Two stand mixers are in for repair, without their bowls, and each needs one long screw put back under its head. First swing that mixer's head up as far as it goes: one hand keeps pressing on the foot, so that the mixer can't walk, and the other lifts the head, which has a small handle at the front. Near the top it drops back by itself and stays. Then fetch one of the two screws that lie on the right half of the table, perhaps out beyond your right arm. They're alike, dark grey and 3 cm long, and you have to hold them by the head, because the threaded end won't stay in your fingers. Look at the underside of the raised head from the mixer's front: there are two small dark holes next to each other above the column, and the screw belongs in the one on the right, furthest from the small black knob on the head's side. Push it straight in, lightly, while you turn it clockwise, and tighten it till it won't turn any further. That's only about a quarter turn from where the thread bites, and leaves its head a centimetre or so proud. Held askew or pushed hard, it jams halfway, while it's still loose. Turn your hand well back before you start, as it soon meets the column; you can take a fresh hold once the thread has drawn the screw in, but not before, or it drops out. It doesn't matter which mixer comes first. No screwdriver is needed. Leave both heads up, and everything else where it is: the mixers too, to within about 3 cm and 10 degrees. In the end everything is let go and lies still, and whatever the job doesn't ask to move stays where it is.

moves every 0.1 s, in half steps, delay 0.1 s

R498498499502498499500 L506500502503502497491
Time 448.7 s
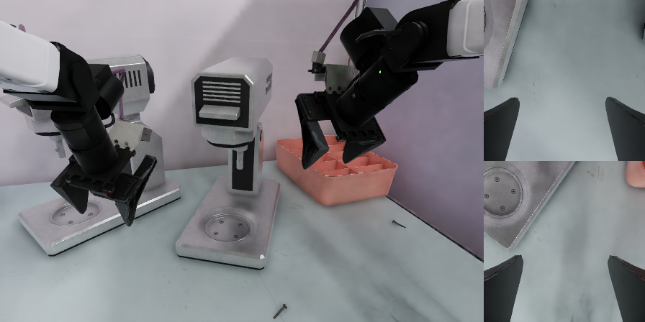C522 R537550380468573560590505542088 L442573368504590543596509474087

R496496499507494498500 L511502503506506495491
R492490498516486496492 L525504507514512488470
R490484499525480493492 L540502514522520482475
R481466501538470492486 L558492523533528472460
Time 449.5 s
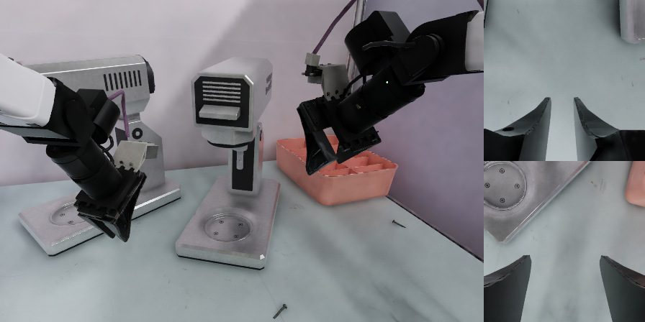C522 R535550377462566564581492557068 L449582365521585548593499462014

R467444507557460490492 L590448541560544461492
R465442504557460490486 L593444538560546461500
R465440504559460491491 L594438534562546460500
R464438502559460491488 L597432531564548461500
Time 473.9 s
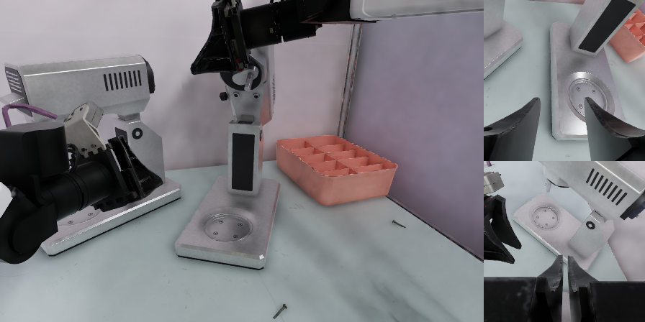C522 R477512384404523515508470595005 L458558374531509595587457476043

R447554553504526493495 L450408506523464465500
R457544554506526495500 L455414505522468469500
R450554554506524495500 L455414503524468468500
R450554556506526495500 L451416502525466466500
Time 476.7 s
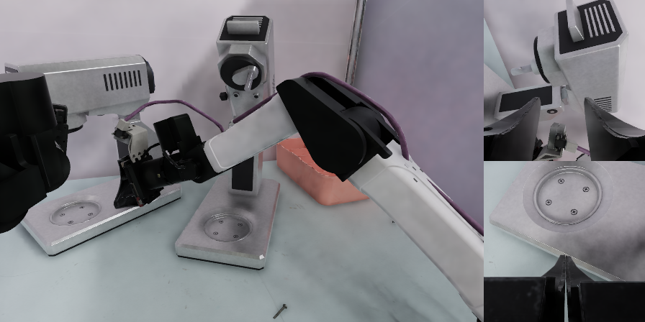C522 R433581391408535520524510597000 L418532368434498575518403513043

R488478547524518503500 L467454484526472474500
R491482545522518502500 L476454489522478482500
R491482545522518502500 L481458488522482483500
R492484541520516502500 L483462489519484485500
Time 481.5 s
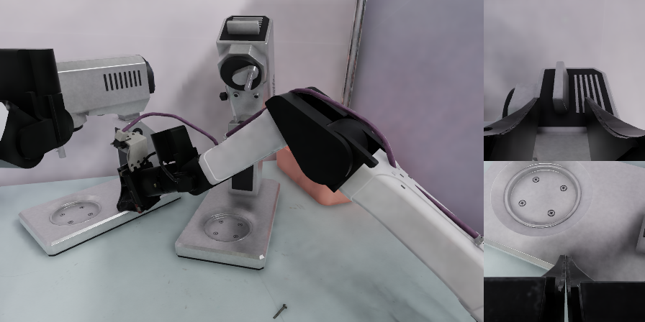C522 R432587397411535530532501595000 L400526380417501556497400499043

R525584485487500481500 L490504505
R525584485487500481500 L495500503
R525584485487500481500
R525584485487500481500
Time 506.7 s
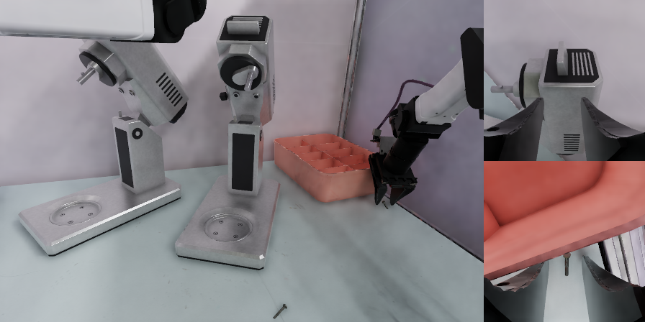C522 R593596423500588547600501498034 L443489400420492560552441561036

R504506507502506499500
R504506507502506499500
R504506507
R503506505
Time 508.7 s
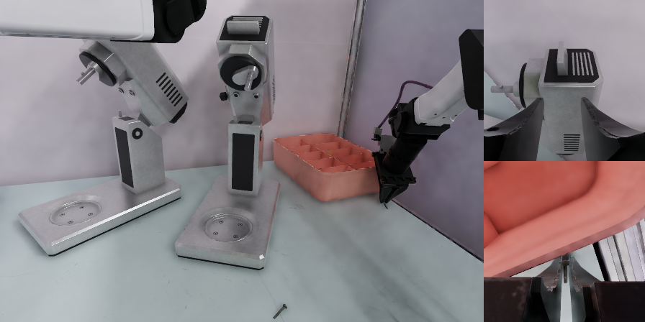C522 R594596425502587550600500495007 L443489400420492560552441561036

R498454491
R499454496
R501454504
R502454507
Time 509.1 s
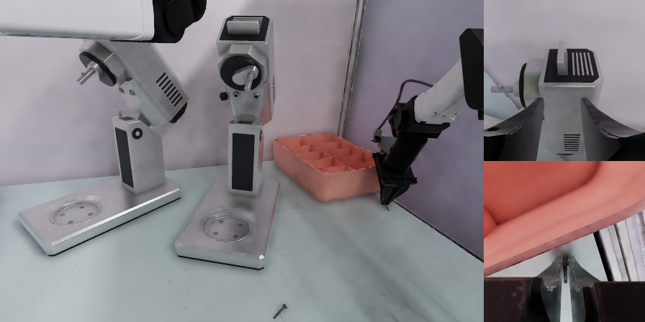C522 R594596423502589546600501495007 L443489400420492560552441561036

R502454509506498500494
R502454509507498498494
R502454513509498498494
R502456515511498499494
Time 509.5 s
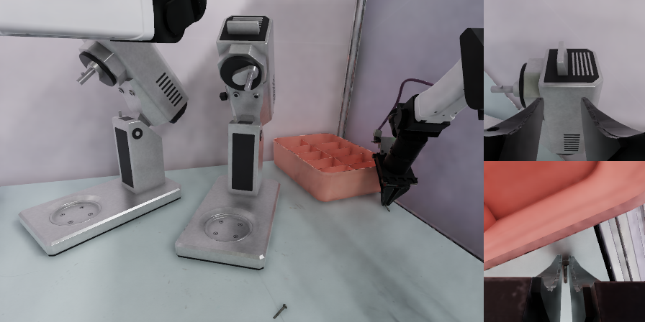C522 R593596422502590544600501495007 L443489400420492560552441561036

R503458518511500499494
R502466515511500499494
R501482511506500500494
hold
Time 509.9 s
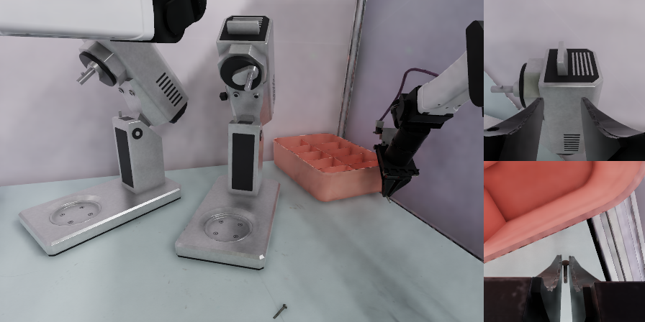C522 R594590424502588548600500495007 L443489400420492560552441561036

R500510500
R500512500
R500512500
R500512500
R500512500
R500510500
R501512498
R501512498
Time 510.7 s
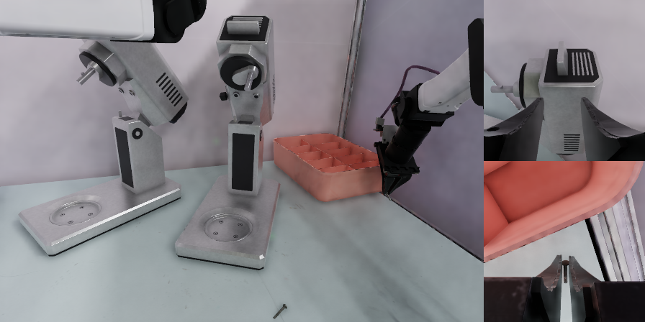C522 R594589424502587549600500495007 L443489400420492560552441561036

R501512498
R499512496
R499512496
R499512496
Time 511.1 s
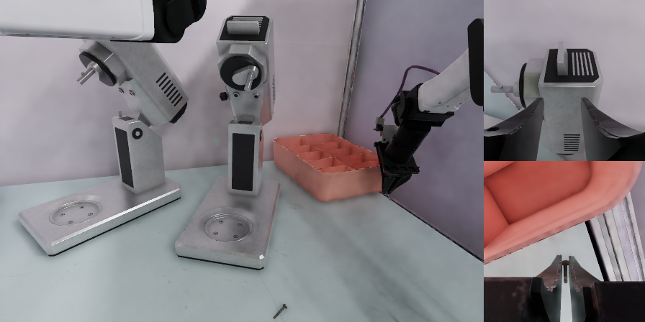C522 R594589425502587550600500495007 L443489400420492560552441561036

R499508496
R499506496
hold
hold
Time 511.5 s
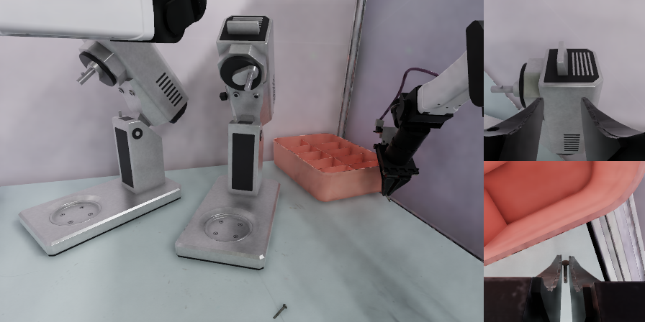C522 R594590424502587549600500495007 L443489400420492560552441562036

hold
R500498492 L500504500498502501500
R500494487 L498510499494506505500
R499484475 L495526496489514509500
R500470466 L493536494484522512500
R488456457502494499494 L487532480483532514495
R479434458507488498494 L477512466486536511495
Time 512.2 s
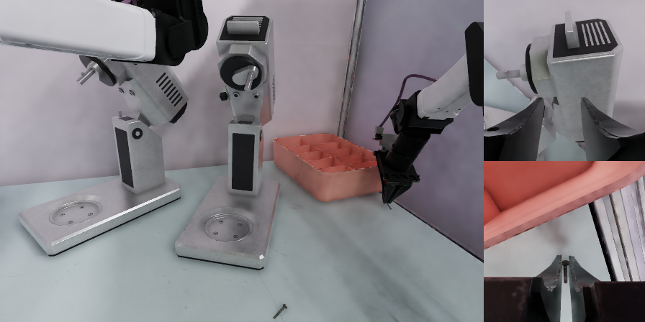C522 R593594420502590544600501495007 L445502403425494565560454565036

R456428460507474498494 L471506458489540507493
R431436459504462499494 L475508457488544505500
R409454454500452500494 L482520461486544504495
R400468449496446501494 L487532465484544506500
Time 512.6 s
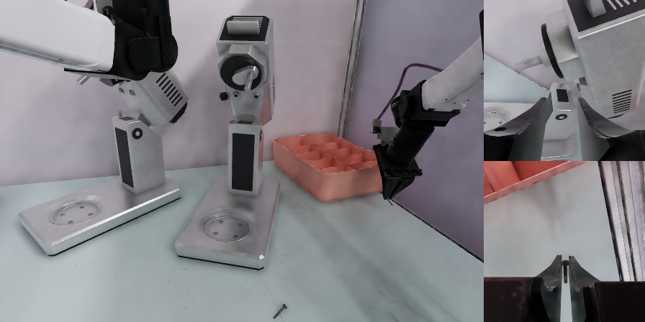C522 R588587414499588547600499504007 L440512397438500578574468559028

R421474456496456501494 L495518474491536503500
R425472457496456501494 L497520470491536503500
R426468455497456503494 L495518467491536503500
R435468458497460503494 L493508467493530502500
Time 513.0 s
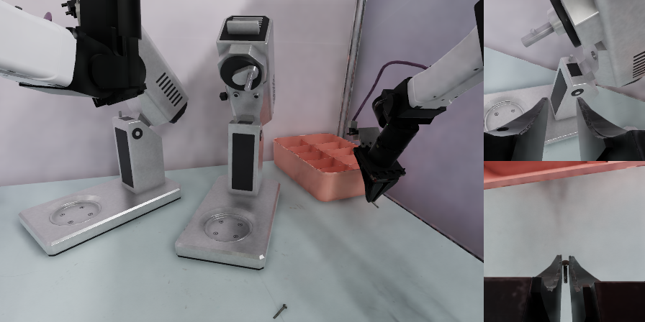C522 R576586409489590543597499526007 L438523394452510587585478548026

R424468452497456503494 L488508463493530504500
R421470449497454503494 L491512462492534506500
R431474452497460503494 L492510464494530507500
R426474447497456503494 L489516461492532506500
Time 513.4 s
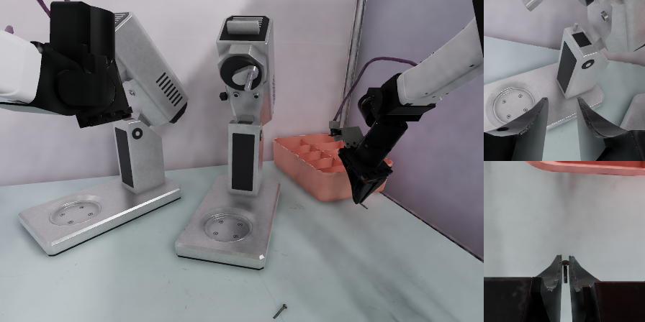C522 R565585404482591538590500544007 L436533388465519592592485538026

R426472447497454503494 L492516462492534506500
R436474450497460503494 L494512463494530505500
R430472448497458503494 L493516460494532507500
R429474445496456505494 L495518461494534507500
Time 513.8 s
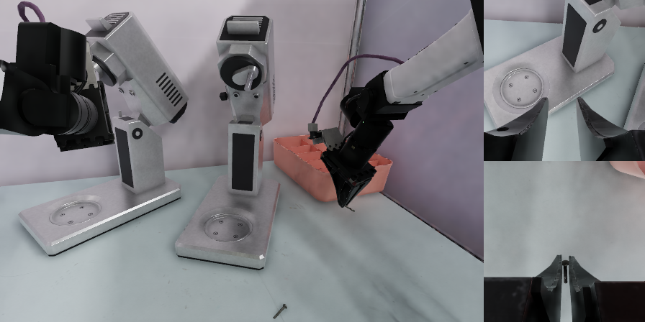C522 R555584399475591533580501560007 L434543383478530593596491526026

R437474446496460505494 L494514463496532507500
R432474442496458505494 L493518460496532507500
R432474440496456505494 L497520460496536507500
R437474444496458505494 L497518461496534507500
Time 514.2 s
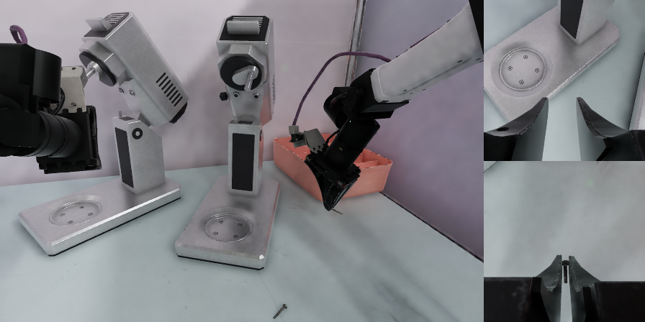C522 R545583394469591526567502574007 L432553376491539592599495512026

R434476441496458505494 L496522459496534507500
R435476439496458505494 L497524460496536507500
R438476442496460505494 L498524458498536508500
R432474436496454507494 L498524458498534508500
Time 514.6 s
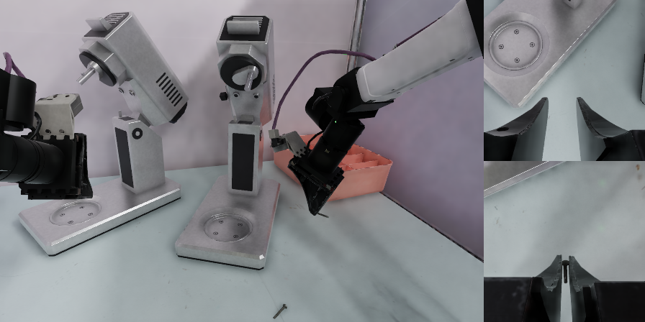C522 R535583388465592519552502585007 L430563368504549587600497498026

R429474431496452507494 L499522460500534506500
R441472441498458508494 L502506471503530505500
R437472439498456508494 L501496482507524504500
R433470438498454508494 L503486489509520505500
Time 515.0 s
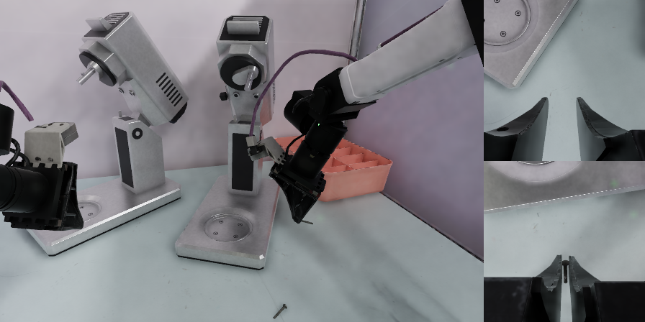C522 R526583380461592510533504594007 L429572361514556582599497484026

R443470447498462508494 L504482495511516503500
R434470443498458508494 L502476501511510503500
R431468444499456510494 L500468506514506502500
R440468455499462510494 L500466508514504502500
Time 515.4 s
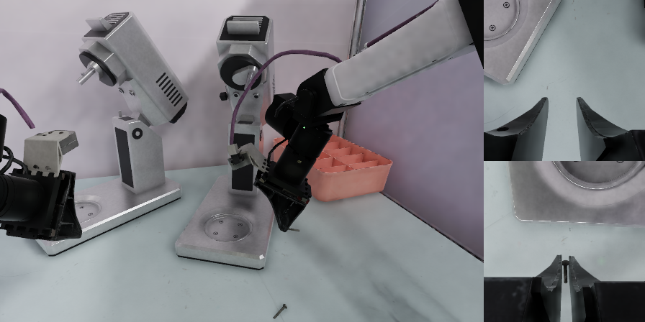C522 R517583372460592502515505599007 L430574359520557580598497478026

R434474449497456510494 L498466508514502502500
R433480445495454509494 L497468510514502502500
R443484454496462507494 L495470509512500502500
R437492444494456507494 L497478510510500503500
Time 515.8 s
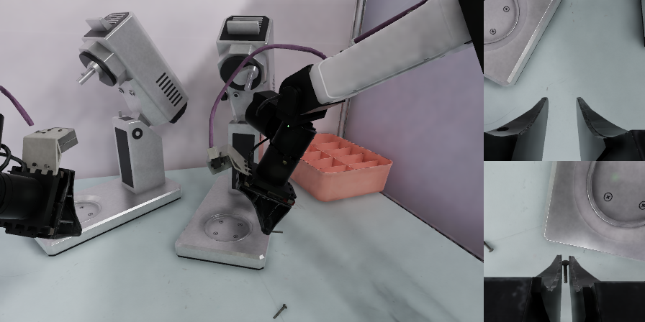C522 R508581367458590495496503600007 L430573359521556580597498477026

R436496441494454507494 L498486508508500502500
R447492455494462507494 L498492508
R438496448493458508494 L498494506
R437502446493454508494 L499496504
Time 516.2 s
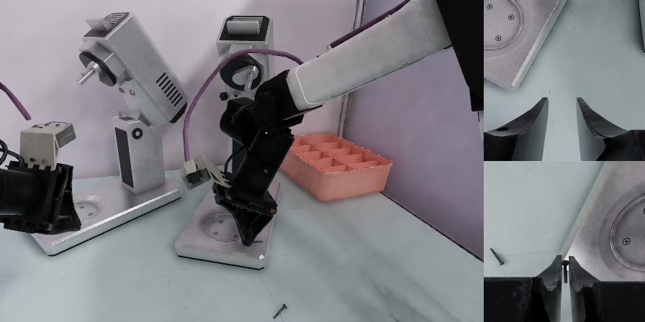C522 R499583360458590487476503597007 L430571359520553582597499476026

R448498457494462507494
R442506449494456507494
R441510447494454507494
R452504458494462507494
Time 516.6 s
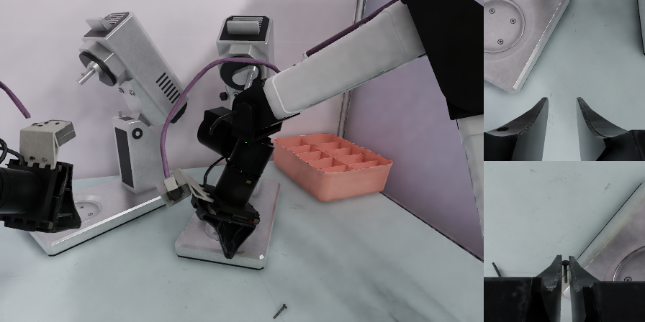C522 R491585355460590480459503591007 L430570360520552583597500476026

R450510452493460508494
R455512453491462508494
R460506461493468508494
R459508463492470506494
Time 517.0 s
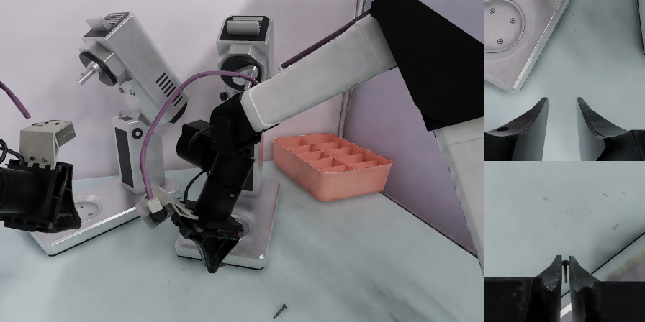C522 R485590350463589473444502583007 L430570360520552583597500476026

R467506465492472506494
R469502472494476507494
R479504473492482506494
R484504476492486506494
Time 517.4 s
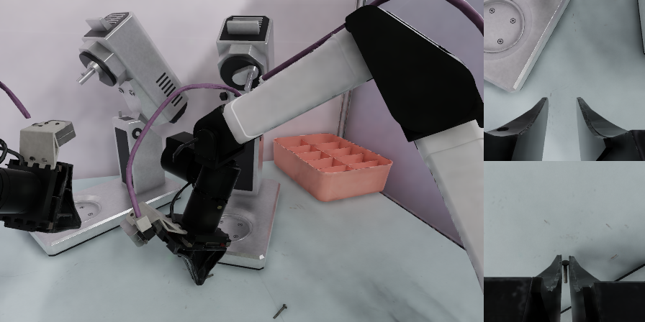C522 R480593347466589469435501576007 L430570360520552583597500476026

R485504479492488506494
R486502483492492506494
R489504482493492504494
R491506483493494504494
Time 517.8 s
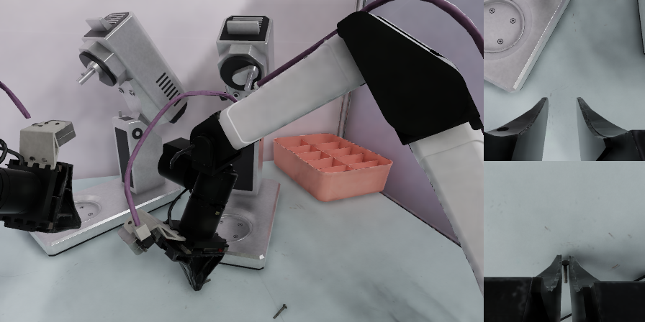C522 R479595347466589468432500574007 L430570360520552583597500476026

R493506481491494503494
R495506482491494503494
R497506480491496502494
R500506479489496501494
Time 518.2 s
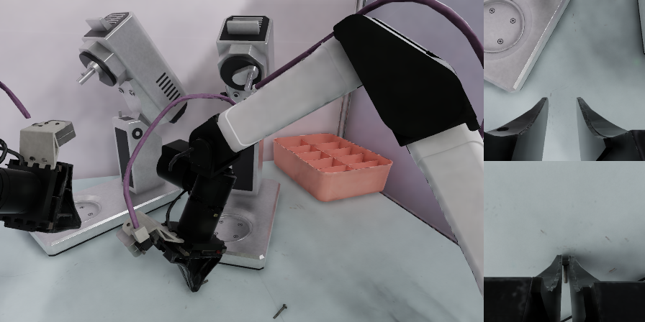C522 R478596347465588469432499573007 L430570360520552583597500476026

R500506479489496501494
R502506480490496499494
R502506478490496499494
R502506478490496499494
R504506480490496499494
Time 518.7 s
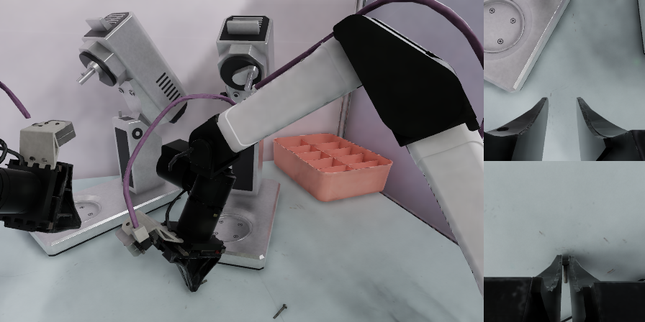C522 R478596347464588468432499573007 L430570360520552583597500476026

R505506483492496500494
R506506485494496498494
R507506490
R509506492
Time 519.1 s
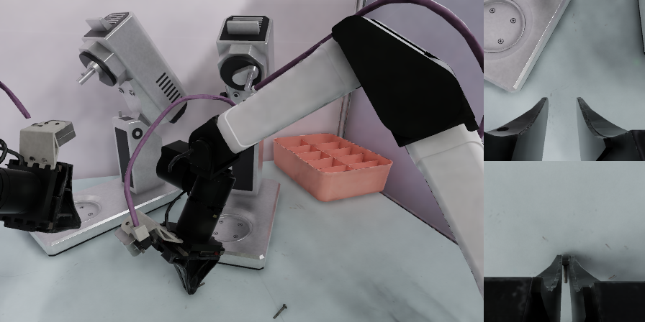C522 R477596345463586465431499572007 L430570360520552583597500476026

R509506492
R508506494
R508506494497500495516
R507506496499500496516
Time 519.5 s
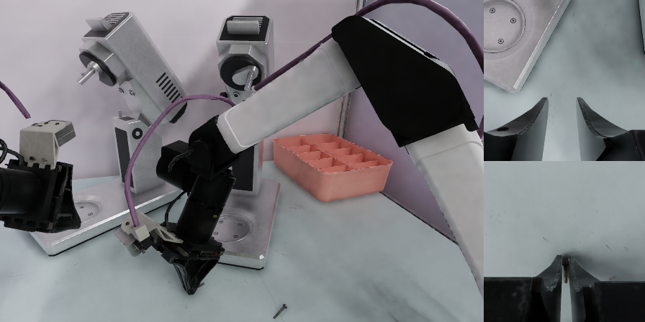C522 R477596345463586465430499572007 L430570360520552583597500477026

R507506496499500496514
R509506497
R509506497
R509506497
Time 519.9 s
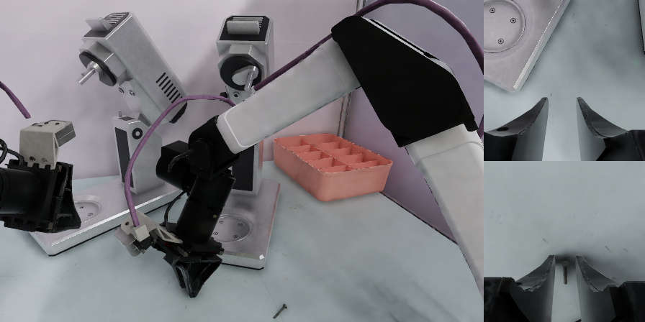C522 R477596345463586465430499572021 L430570360520552583597500477026

R509506497
R504504499499502496522
R501500502501502496522
R498488506501502498529
R495476511502504499514
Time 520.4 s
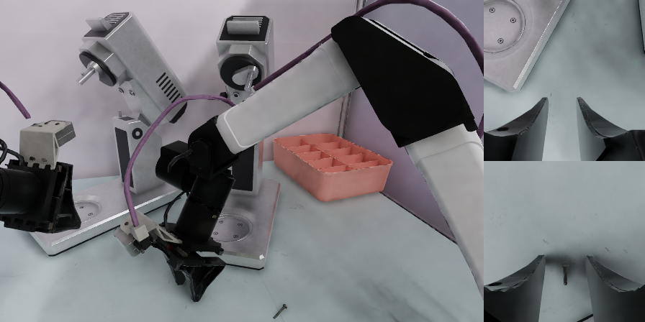C522 R477596345463586464430499571044 L430570360520553583597500477026

R494456513502504499510
R491436516
R489420517506504502500 L513502500500504500500
R486408519507504506500 L523504501500506500500
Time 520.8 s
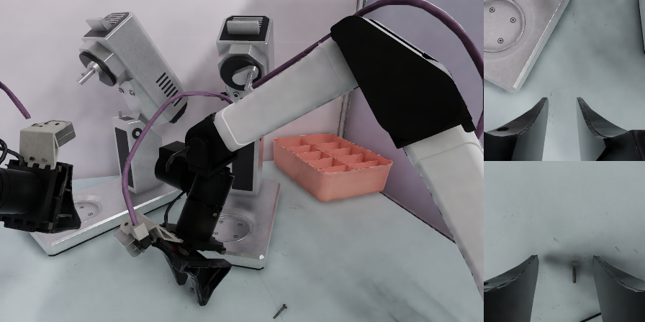C522 R478594343467586462430505571055 L430570360520553583597500477026

R498420520506502508500 L551510498500514500500
R510434522505502510500 L576514498500522500500
R528440525502500513485 L597516496500528500500
R540438527501498517485 L599516496502530499500
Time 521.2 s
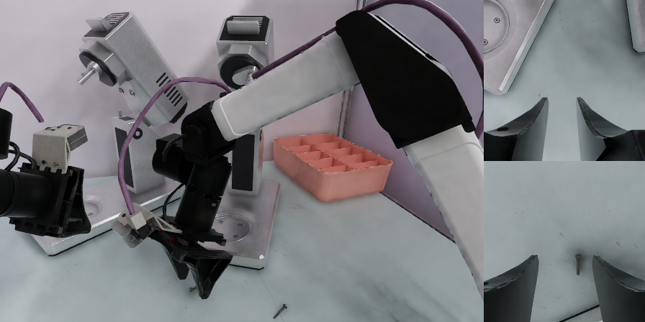C522 R480591342470586460429508570054 L436572359525554580595499470026

R552438530499498518488 L595516497502528499500
R562436529496498522488 L593520495502528499500
R571438521494498525489 L595522491502528499500
R578442513492496527492 L596524487502528499500
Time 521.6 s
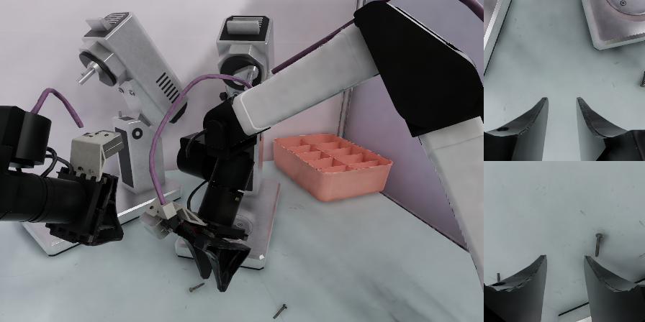C522 R489590343469584455428511569034 L450573356537554576590500457026

R580442505491496531500 L595524482502530499500
R575442501492498535500 L596522481502530499500
R573446495492498535500 L592522479502528499500
R544448499498498529500 L567516486503520497500
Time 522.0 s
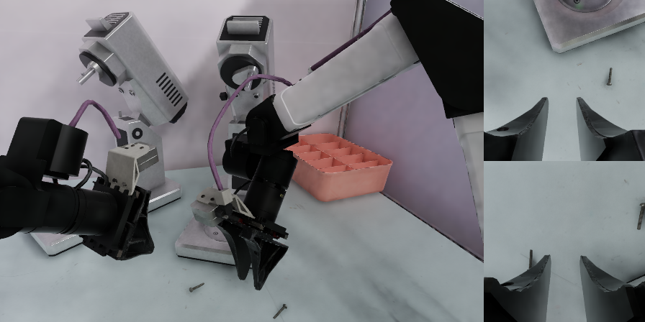C522 R504588341464577447427512568030 L464576352547554569583500444026

R532454499500500529500 L556520487503518497500
R525462499500500527500 L549520490503516497500
R533470495498502527500 L554522487501516498500
R530468505501504525500 L553522484501516498500
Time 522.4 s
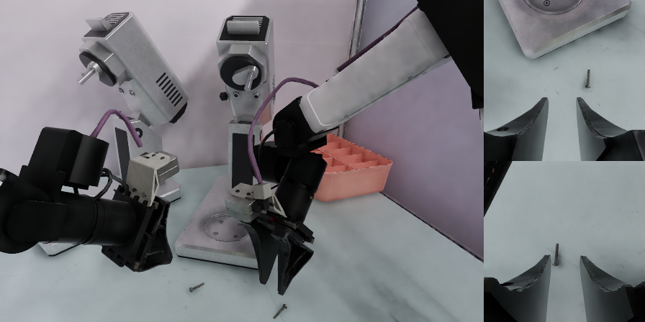C522 R511586338459570442426511566030 L472579349553554565578500437026

R514466508504504522500 L538516492503512497500
R508468509505504518500 L528518496503510497500
R503472509506504516500 L525520499503508497500
R505476510506506516500 L528520498501508498500
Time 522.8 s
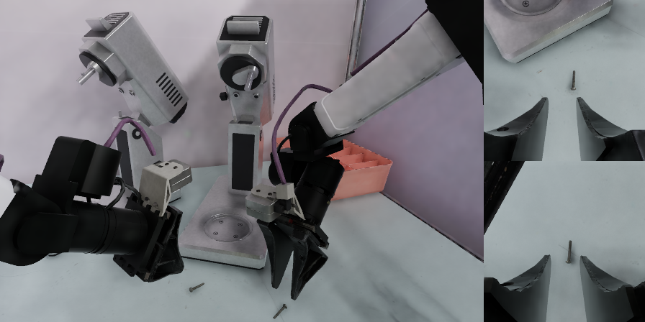C522 R515586336455566440425509566030 L476581347556554563575500434026

R507478512506506516500 L528518496501510496500
R504478516507506517500 L526516495501508496500
R498480522510506516500 L521518498503506497500
R493484525512506514500 L520522497501506498500
